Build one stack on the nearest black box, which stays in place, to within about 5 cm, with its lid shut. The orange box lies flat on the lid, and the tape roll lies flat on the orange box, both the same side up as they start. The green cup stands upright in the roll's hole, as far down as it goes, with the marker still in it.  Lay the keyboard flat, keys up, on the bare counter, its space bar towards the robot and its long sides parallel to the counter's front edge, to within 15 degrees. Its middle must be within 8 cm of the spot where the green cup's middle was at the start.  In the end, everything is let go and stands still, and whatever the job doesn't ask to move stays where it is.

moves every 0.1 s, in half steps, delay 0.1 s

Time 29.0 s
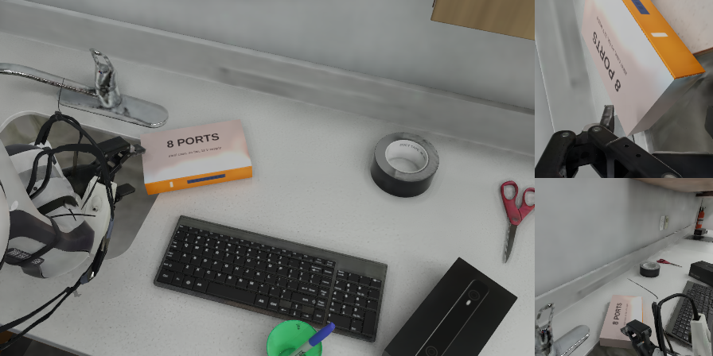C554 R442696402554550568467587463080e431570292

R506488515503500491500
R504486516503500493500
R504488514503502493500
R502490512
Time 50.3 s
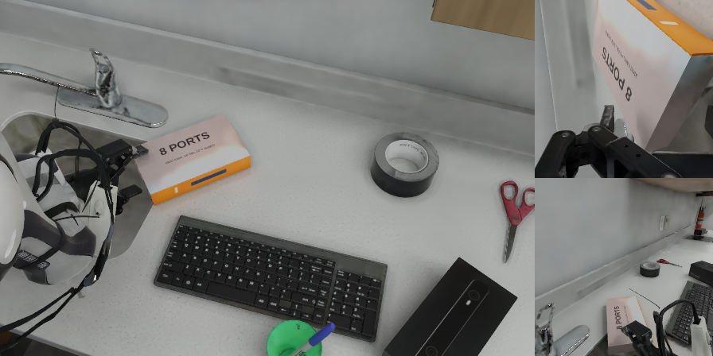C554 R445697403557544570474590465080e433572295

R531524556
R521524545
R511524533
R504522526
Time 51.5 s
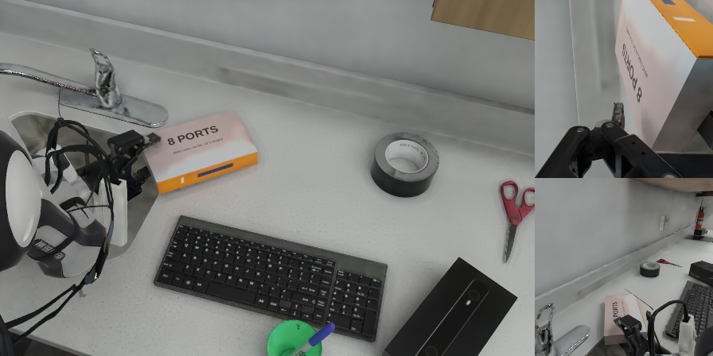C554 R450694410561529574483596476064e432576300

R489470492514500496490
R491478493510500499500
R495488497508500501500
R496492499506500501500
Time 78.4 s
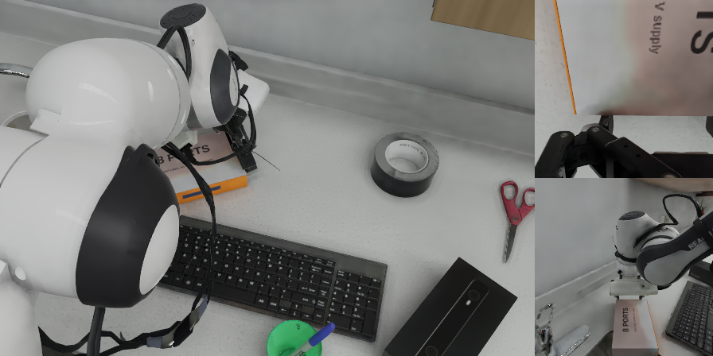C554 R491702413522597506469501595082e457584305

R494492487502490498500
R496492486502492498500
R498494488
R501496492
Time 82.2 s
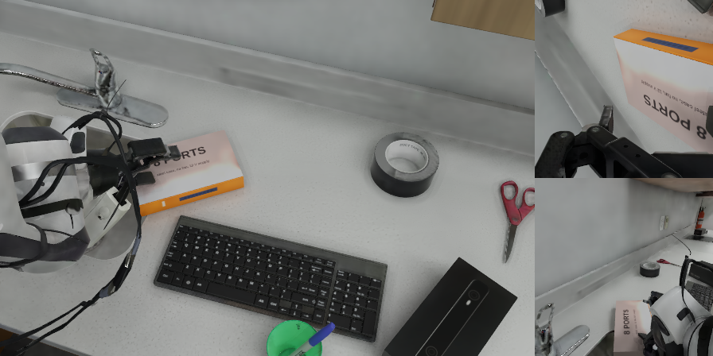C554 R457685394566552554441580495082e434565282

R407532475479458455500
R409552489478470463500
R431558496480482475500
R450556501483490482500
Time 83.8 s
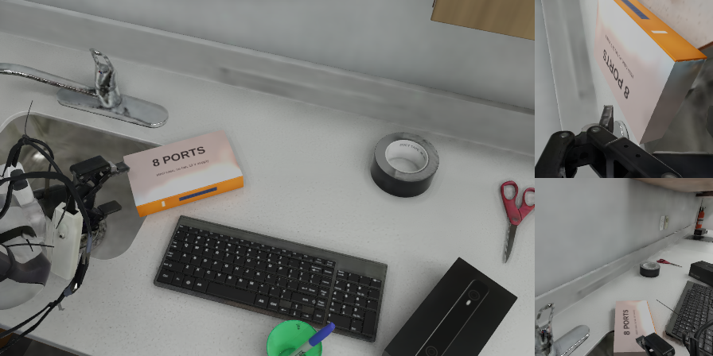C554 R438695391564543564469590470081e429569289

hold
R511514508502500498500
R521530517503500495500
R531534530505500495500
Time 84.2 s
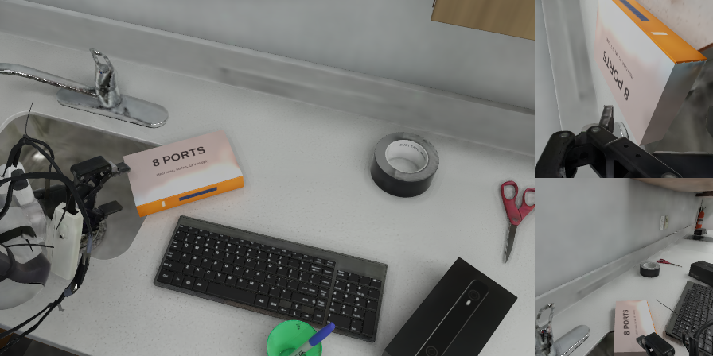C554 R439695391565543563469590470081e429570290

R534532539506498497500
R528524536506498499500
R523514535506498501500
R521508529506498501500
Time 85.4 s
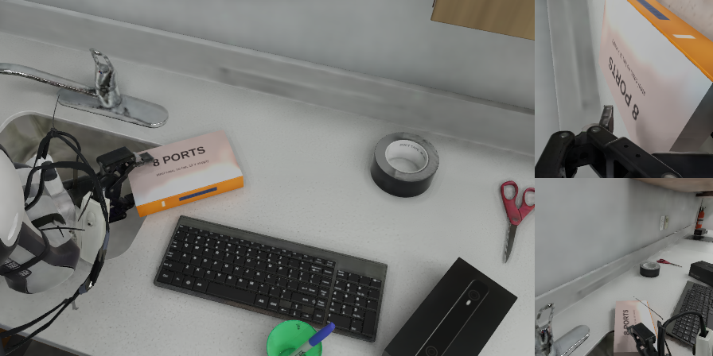C554 R448698400567538563474592472081e431574298

R503508508503496506500
R501508506503496506500
R501508506503496506500
R501506506503496506500
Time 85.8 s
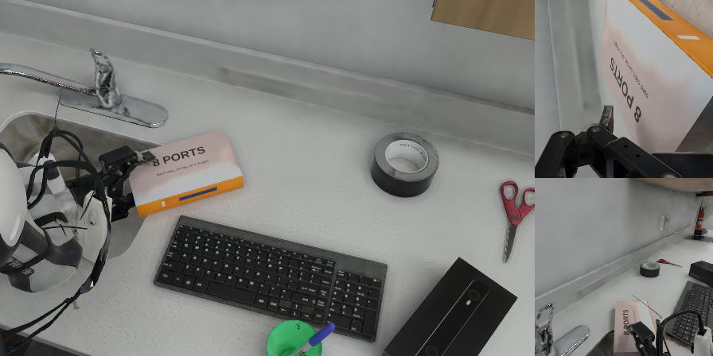C554 R448698400567538563474592472081e431574298

R503506504503498506500
R502506502
hold
hold
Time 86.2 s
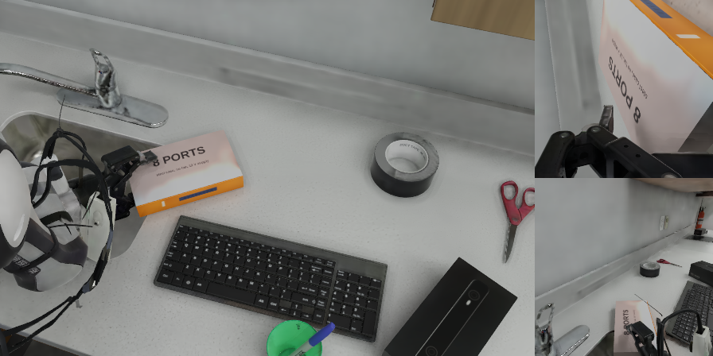C554 R449699401566539565473592473081e431575298

hold
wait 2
R498490498503500495500
R498482498507500493500
R497470496512500486482
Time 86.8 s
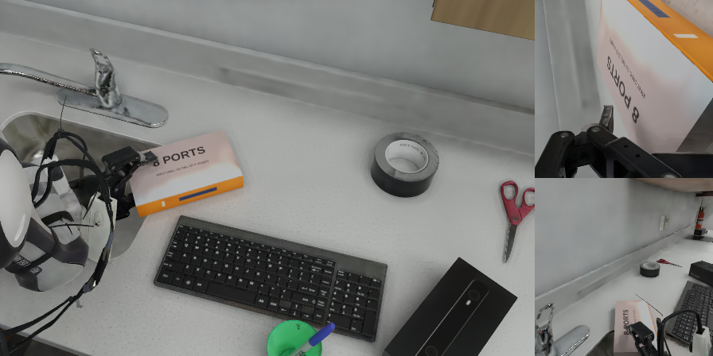C554 R448699401566539565472592473081e431575299

R495460493517500481482
R490454489521500477466
R490450485523500476475
R492460487517500481484
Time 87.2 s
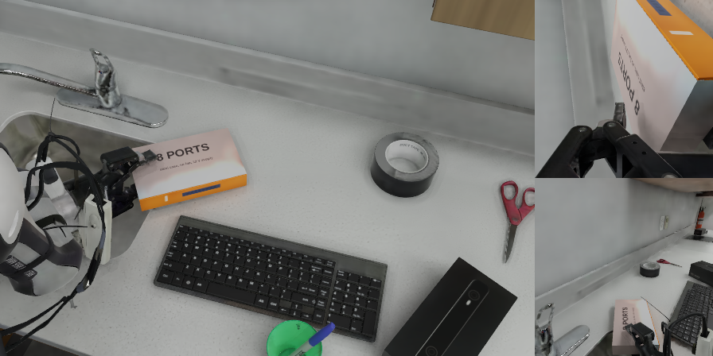C554 R448695401568530567478595480058e430575299

R495470491512500486493
R499478492507500491500
R499482494505500493500
R499484492505500493500
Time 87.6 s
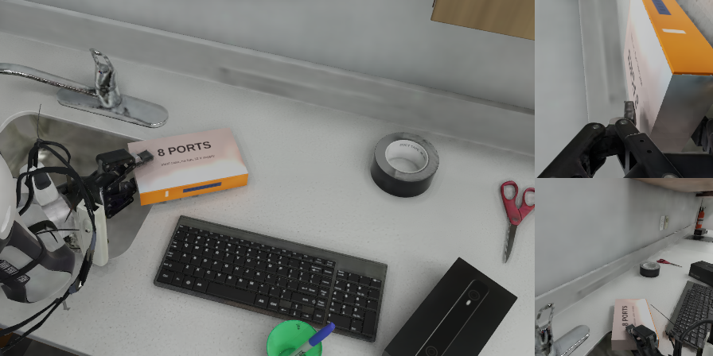C554 R447693401569524569482597484046e428575299

R499484492505502493500
R499486492503500495500
R497490494
R497494496
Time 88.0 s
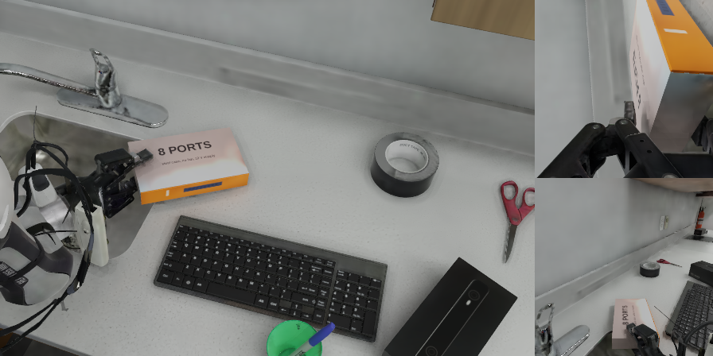C554 R448692400569521569485598485046e428575299

R497494496
R500494498
R500496498
R500496498
R500496498
hold
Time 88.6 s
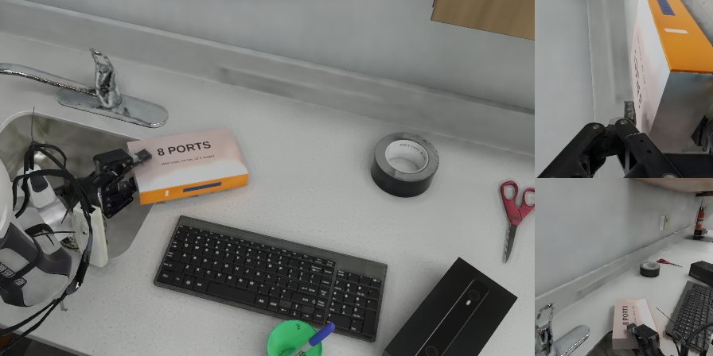C554 R447691400569521569485598486046e428575298

hold
hold
hold
hold
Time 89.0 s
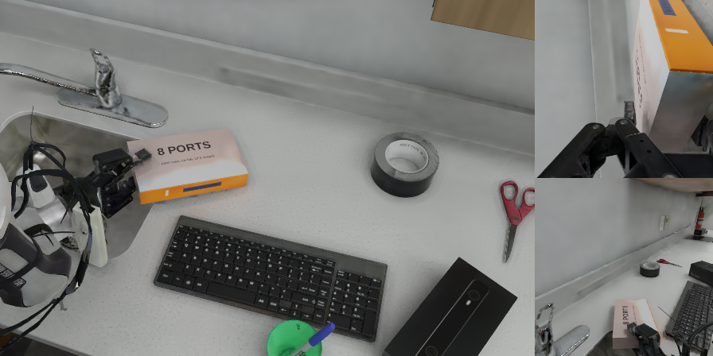C554 R447691400569520569485598486046e428575298

R500502500498502500460
R500502500498502500460
R500502500498502500460
R502502500500502500464
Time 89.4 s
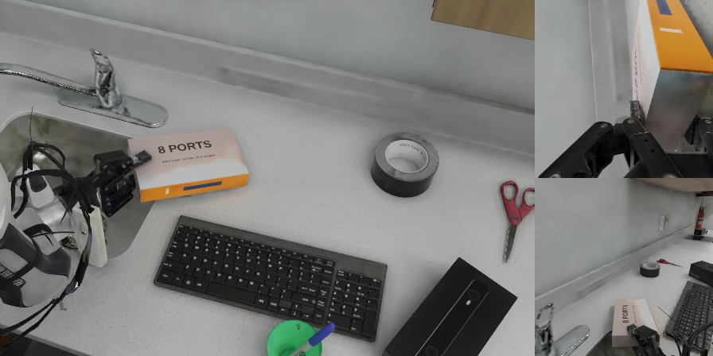C554 R447691400569520569485598486035e428575298

R502502502498502500467
R502502502498502500467
R502502502498502500467
hold
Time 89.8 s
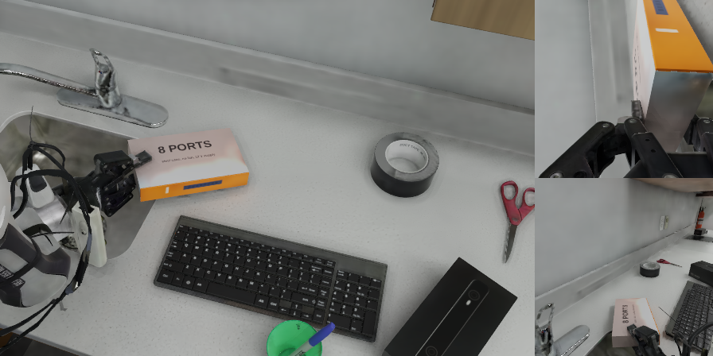C554 R447691400569520569485598486034e428574298

hold
hold
R500504502
R510488500501502496490
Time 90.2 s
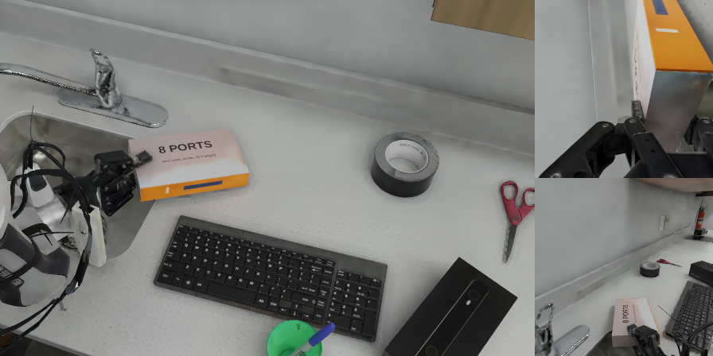C554 R447690400570521568485598486034e428574298

R520472499503502495490
R530456498505504493490
R538442498507506491490
R532448497507504491490
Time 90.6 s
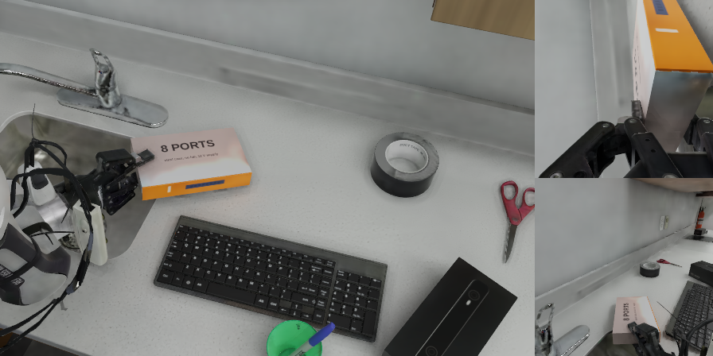C554 R449689400571520568485598487034e428574297

R523458494505502493490
R515472492505502493490
R511480492503500493490
R509482493503500493490
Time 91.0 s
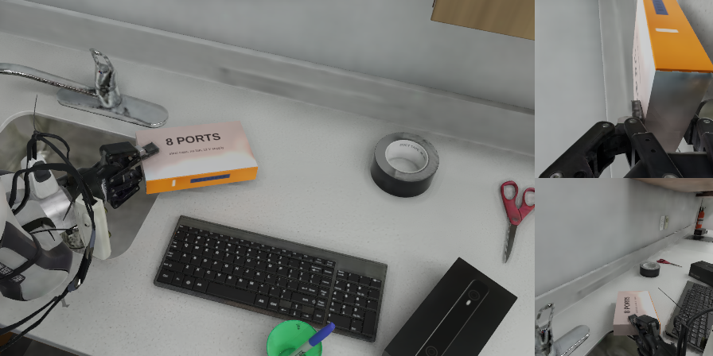C554 R451685400572519567486598488034e429573295

R509482495503500493490
R507482495503500495490
R504486497
R502490500
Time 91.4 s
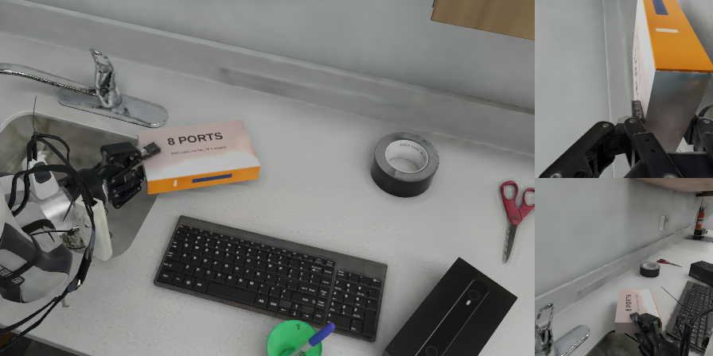C554 R452684399573517566488599489034e429572295

R500496500
hold
hold
R497502505
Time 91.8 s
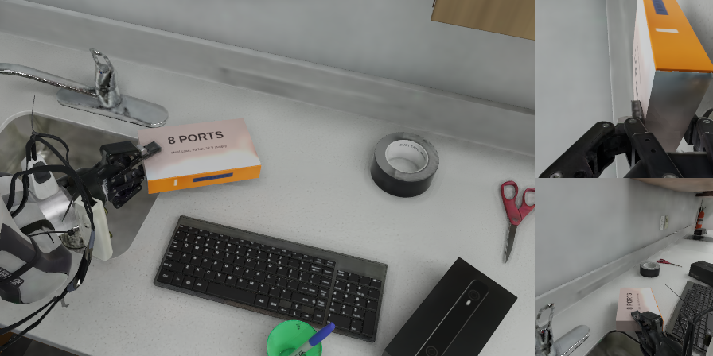C554 R453683399573516566488599489034e429572294

R497500505
R499502504
hold
hold
hold
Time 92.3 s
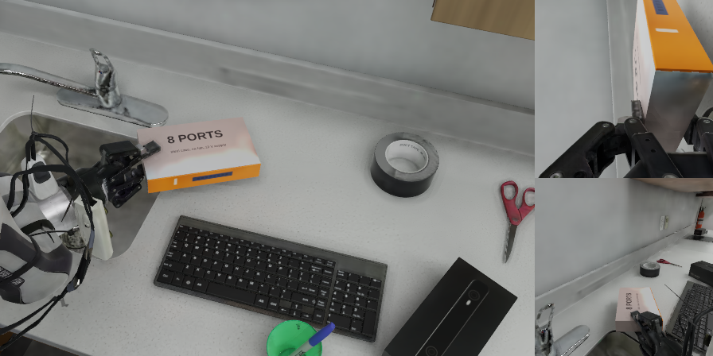C554 R453683399573516567488599489034e429572294

hold
R524492496504508497490
R547480491505514493490
R574474483507522493490
R590476477505530493490
R585480475503530495490
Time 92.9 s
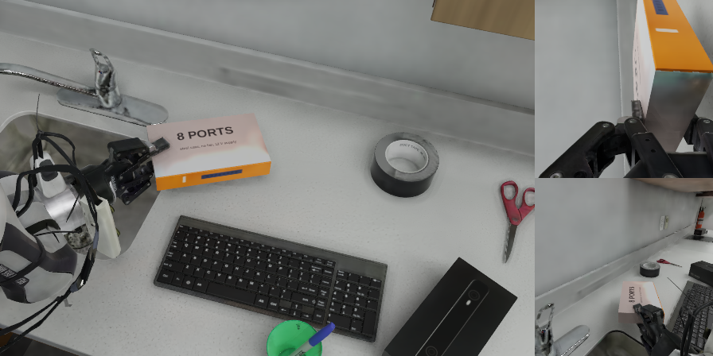C554 R459680398577511563492599493034e430572294

R583480473504532497490
R583480473502532498490
R577482474502530498490
R580484468500532498490
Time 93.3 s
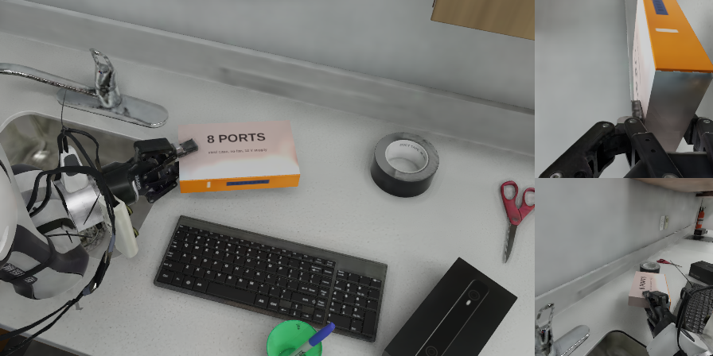C554 R472676394585507552494600497034e431572294

R583486463500534498490
R577490462500534498490
R577492458500534498490
R578496454498536498490
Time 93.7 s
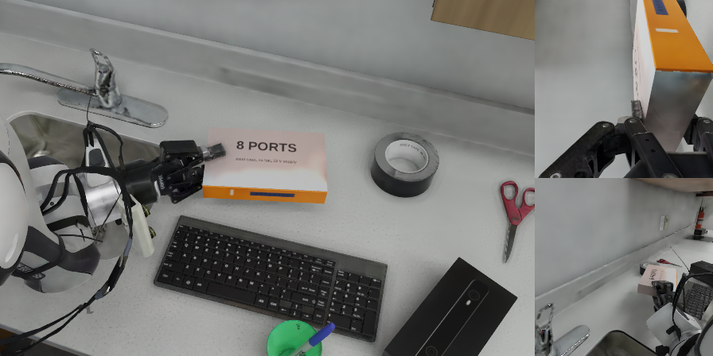C554 R484673389592505539495600499034e433572295

R572500455498534500490
R574504453498536500490
R575506450498536500490
R570508453498534500490
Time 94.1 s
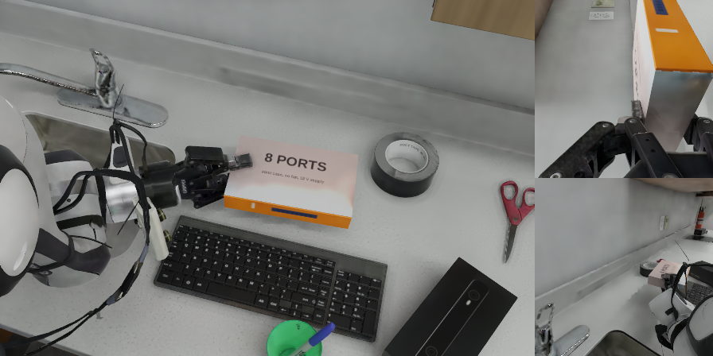C554 R496672381597504524496600500034e436572295

R572510451498536500490
R573510449496536501490
R568508451496536501490
R572508451498536500490
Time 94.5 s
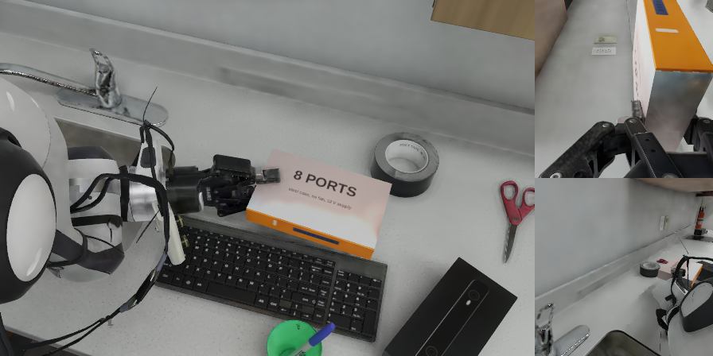C554 R507671373600503508497600501034e438573296

R573508451498536500490
R568510453498534500490
R570510451498536500490
R571510449498538500490
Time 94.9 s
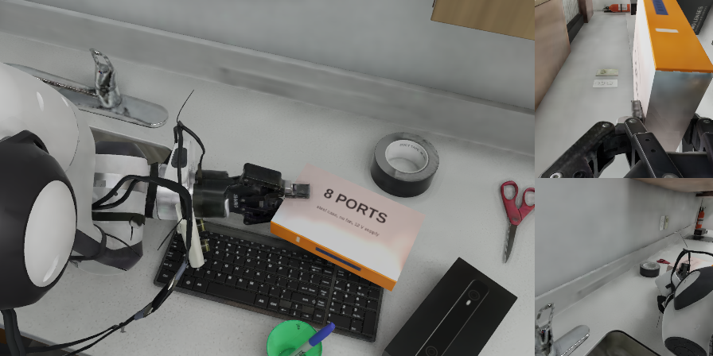C554 R518671365600503492498600501034e441574298

R566508454496536501490
R570508453496536501490
R572510451498536500490
R566510454498536502490
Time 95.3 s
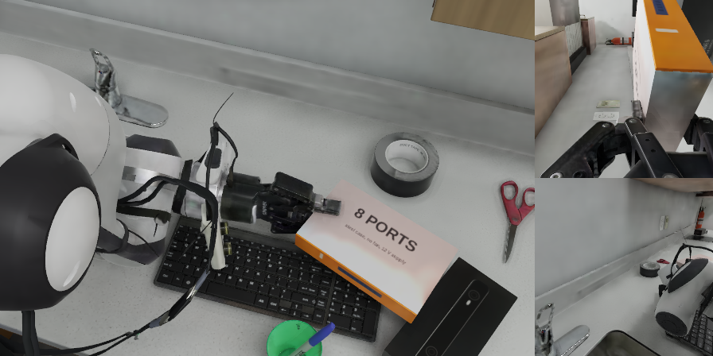C554 R529670357597502476498600501034e445576300

R568512453498536502490
R570510453498536500490
R564512458498532500490
R566518458498528500490
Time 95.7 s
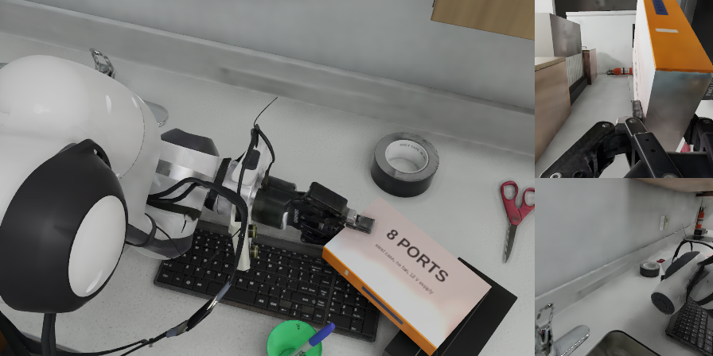C554 R540670348592502461499600502034e449579301

R566522458498524500490
R557524465498518500490
R550528470498512502490
R543530479498508502490
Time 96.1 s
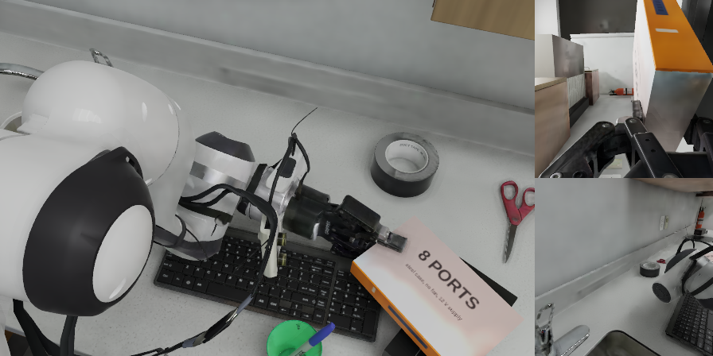C554 R550671341588500452501600501034e454581303

R538530486
R535528493
R532526497
R527522502
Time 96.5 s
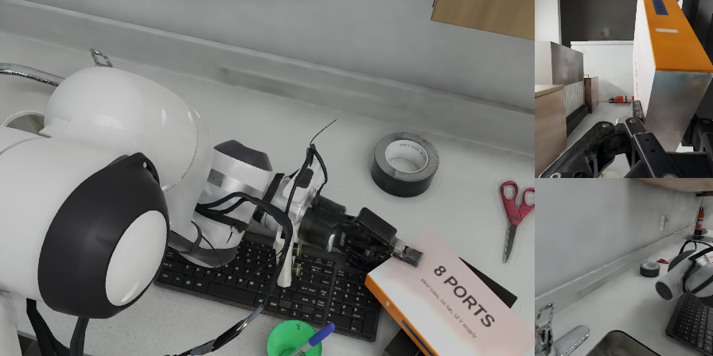C554 R555673337586500449500600500034e456583304

R521524505
R515528508
R513532508
R513534508
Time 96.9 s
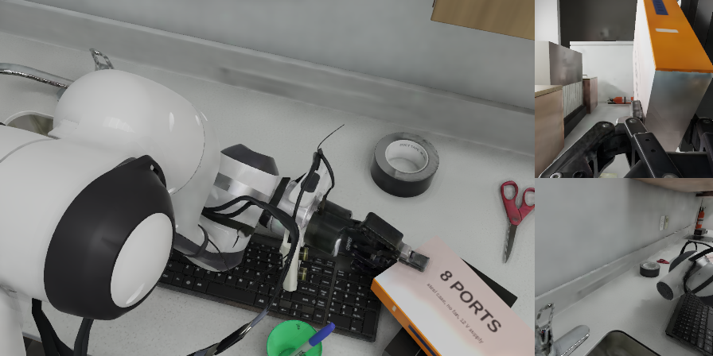C554 R557675336586500449500600499034e457584305

R513532508
R513526508
R512522510
R512518510
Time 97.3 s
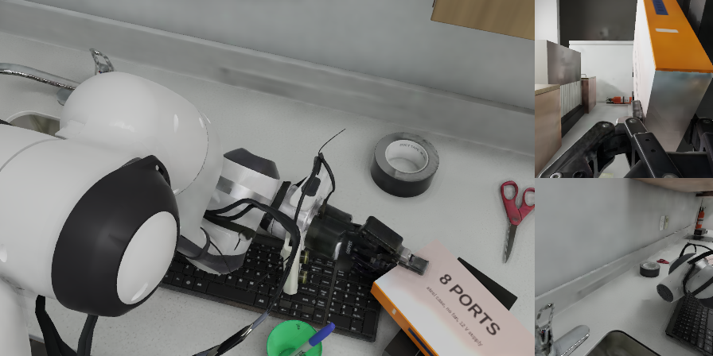C554 R557677336586500449500600499034e457585306

R512516510
R509516509
R509516509
R509514507
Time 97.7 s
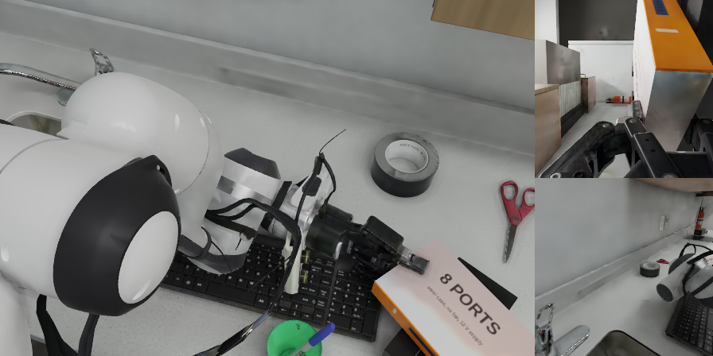C554 R557677336586500449499600499034e458585306

R507510505
R503506504
hold
hold
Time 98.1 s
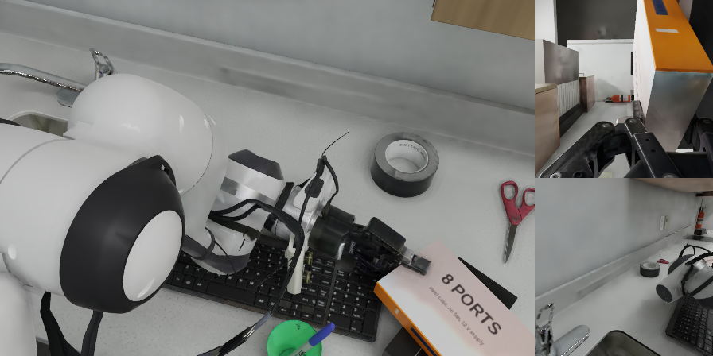C554 R559679337586501449500600500034e458586307

hold
hold
R498500500500500500523
R498500500500500500523
R498500500500500500523
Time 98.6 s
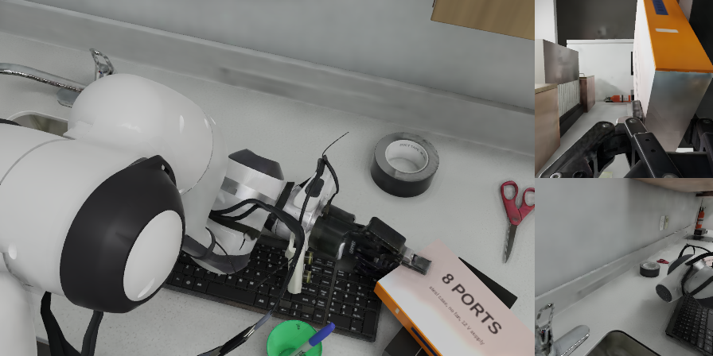C554 R559679337586501449500600501036e458586307

R498500498500500500517
R498500498500500500509
hold
hold
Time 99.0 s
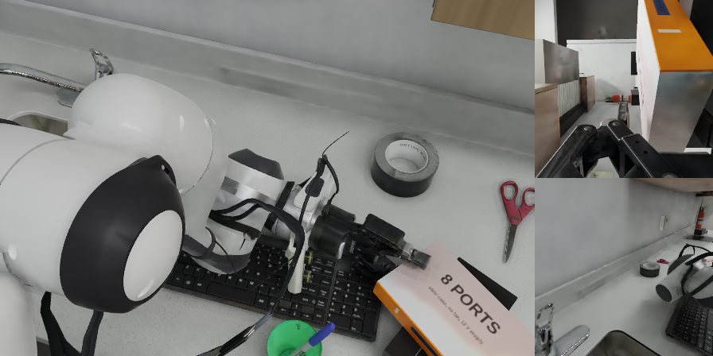C554 R559679337586501449500600501057e458586307

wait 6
R485500506
R473500512
R453500525
R436500532
R424500534
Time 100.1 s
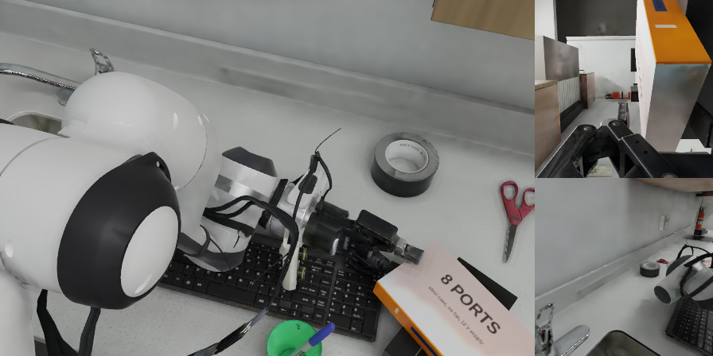C554 R556679340587501451500600501057e457586307

R420498536
R432500549509502509500
R444502561519498517500
R477502574533494533500
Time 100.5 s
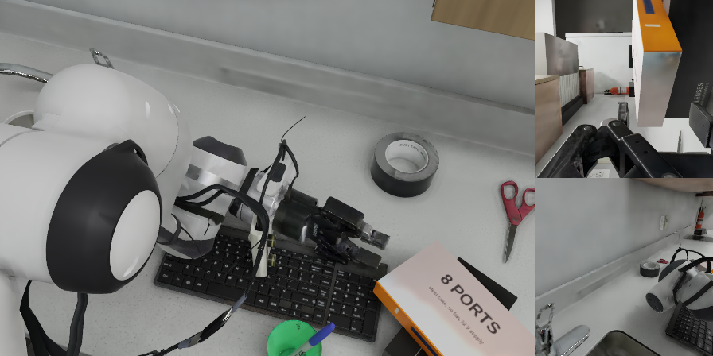C554 R544680347588503453498600502057e453586308

R503502585546488548500
R521498588553484559500
R529494587556482562500
R527492587556480562500
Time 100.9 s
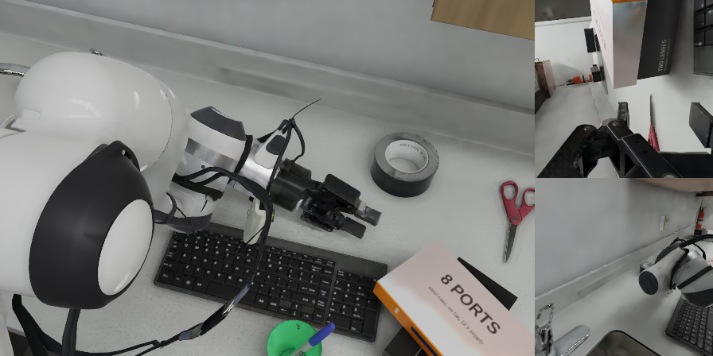C554 R544682361588530464477594524057e453581303

R523494590556478562500
R520498594556476560500
R519498598556476560500
R521500600555474558500
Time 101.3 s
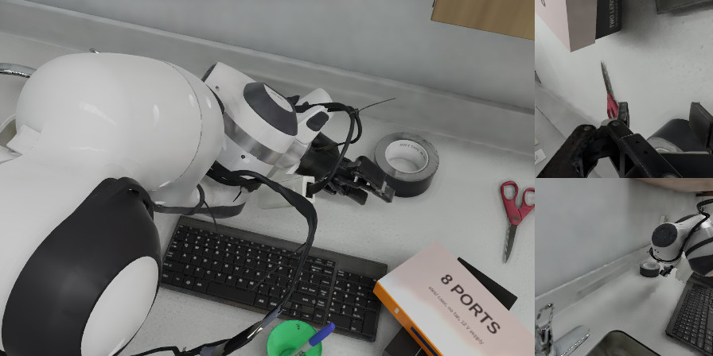C554 R548683375576564488447571546057e458575293

R523498602555474556500
R528496603555474556500
R530498609557474554500
R532502602552476547500
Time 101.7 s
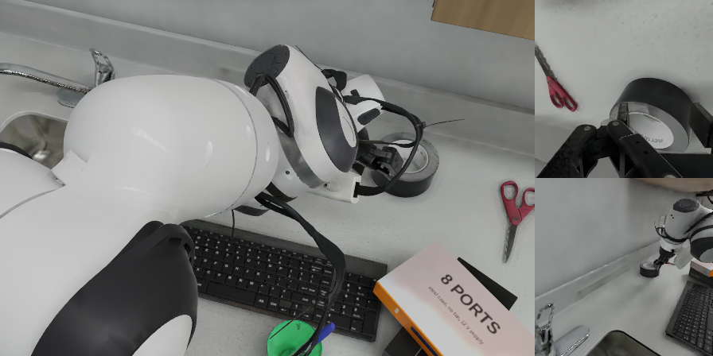C554 R549683388552584518424535554057e466575288

R534504594547478542500
R530504576535484531500
R528500563528486522500
R523496545518490511500
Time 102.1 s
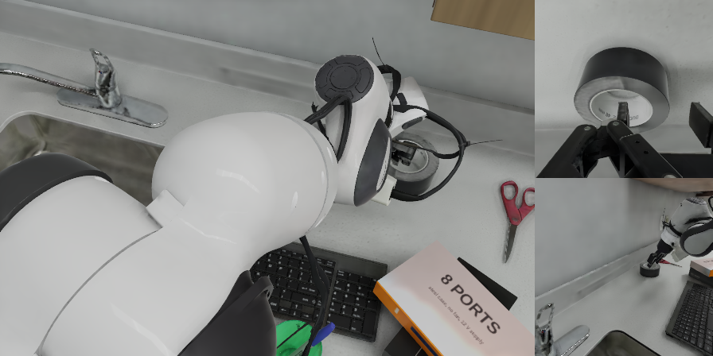C554 R552684399531587539415507551057e477580285

R517494532513494506500
R513492520509496503500
R512492514506496501500
R514492510
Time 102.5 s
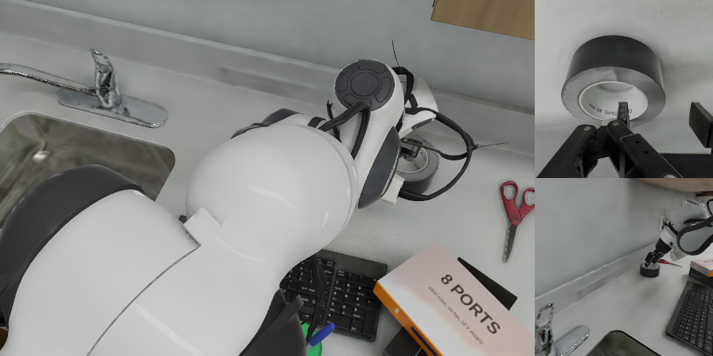C554 R552684402526586544413501550057e481583285

R516492510
R515494506
R511498504
R505500503
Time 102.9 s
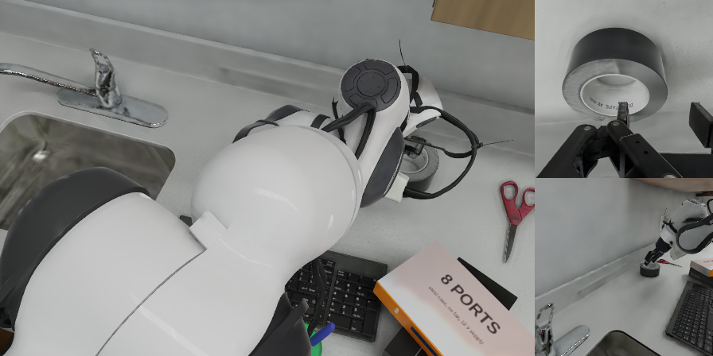C554 R554683403526585546413500549057e482584284

hold
hold
hold
hold
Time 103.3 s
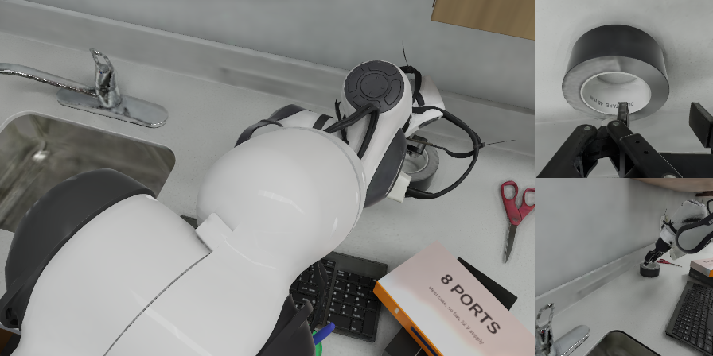C554 R554683404525585547412500548057e483585285

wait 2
R505516521
R513532545
R512558543
R511574533
R511564519
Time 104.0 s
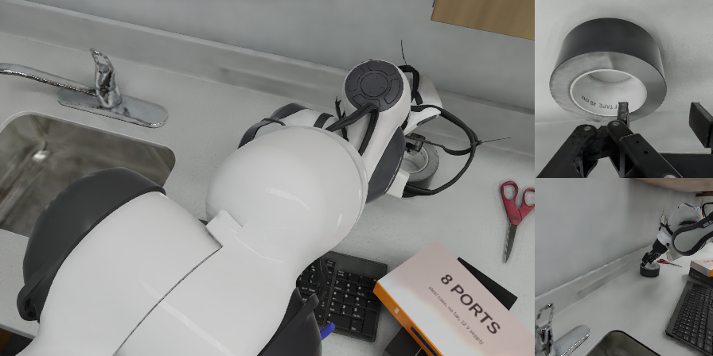C554 R555687408524585547412499548057e485588287

R512550510
R511536506
R510520502497502494460
R509512503497502494460
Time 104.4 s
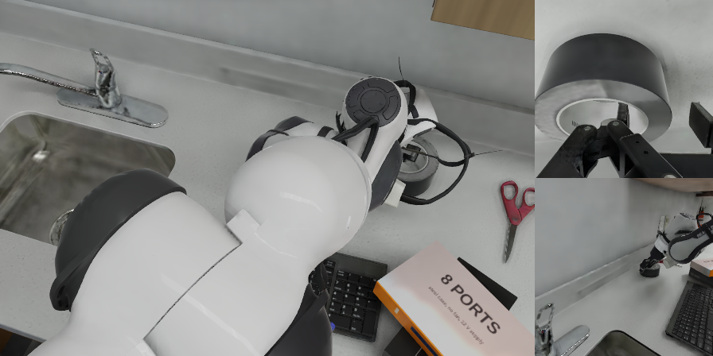C554 R555695409523585547412498548056e487592290

R507504503499504496460
R506502501499504496460
R506502501499504496463
R504504499497504496472
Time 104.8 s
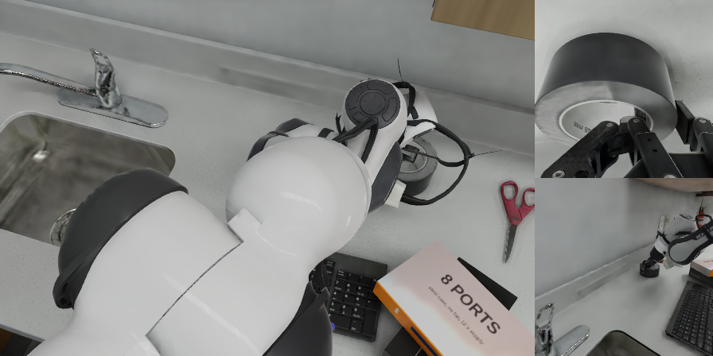C554 R556696410524585547412498548027e487593291

R502504500498504498474
R502504498498502498474
R499504496498500500474
R499504496
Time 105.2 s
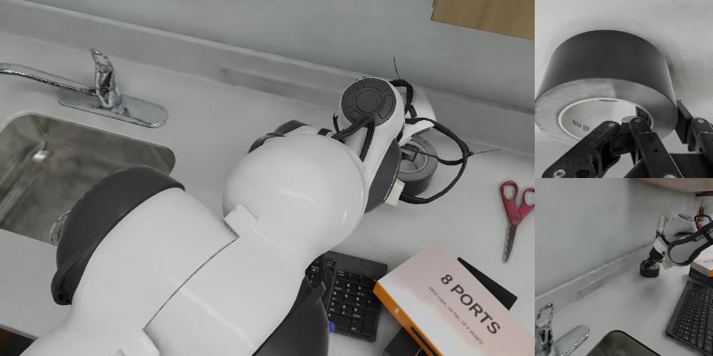C554 R556695410526584547413500549026e486593292

R499504496
R499504496
R499504496
R492474489
R483444484
R483444484
R483448484
R483458484
